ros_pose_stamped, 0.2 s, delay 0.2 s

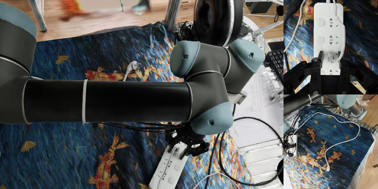R 695 -126 45, -30 -26 -92, -75 66 6, 36. Camera 484 -273 809, 18 42 -89, 97 -24 8
pose: {position: {x: 0.6946, y: -0.1259, z: 0.0447}, orientation: {x: 0.410, y: -0.889, z: 0.059, w: 0.194}}
gripper: {position: 0.0363}

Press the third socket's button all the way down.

pose: {position: {x: 0.6954, y: -0.1226, z: 0.0528}, orientation: {x: 0.403, y: -0.893, z: 0.081, w: 0.183}}
gripper: {position: 0.0216}
